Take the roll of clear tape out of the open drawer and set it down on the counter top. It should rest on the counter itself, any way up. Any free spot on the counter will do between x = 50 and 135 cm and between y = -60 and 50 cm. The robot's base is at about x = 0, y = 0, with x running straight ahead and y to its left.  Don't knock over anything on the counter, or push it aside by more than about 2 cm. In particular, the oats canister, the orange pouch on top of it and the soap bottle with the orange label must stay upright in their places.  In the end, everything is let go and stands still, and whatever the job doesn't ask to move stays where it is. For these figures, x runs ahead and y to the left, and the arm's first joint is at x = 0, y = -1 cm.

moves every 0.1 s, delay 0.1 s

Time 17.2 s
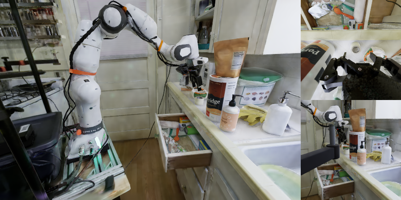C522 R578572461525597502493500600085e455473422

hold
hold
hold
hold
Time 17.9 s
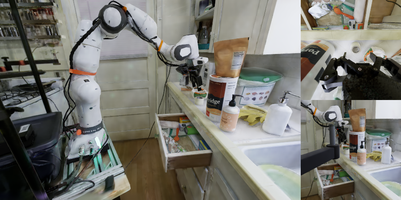C522 R578572461525597502493500600085e455473422

done
